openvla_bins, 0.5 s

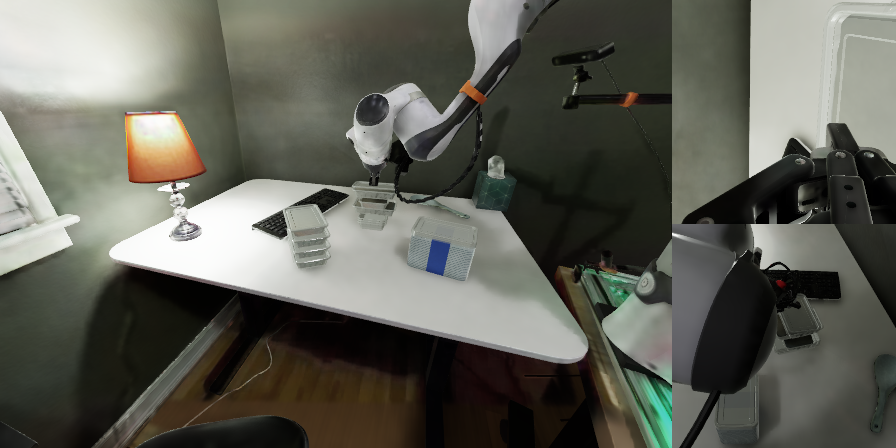R 134 -160 854, 18 21 96, -14 97 -19, 0. Camera 414, 0 -89 -45

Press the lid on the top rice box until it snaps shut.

129 139 138 121 128 129 0
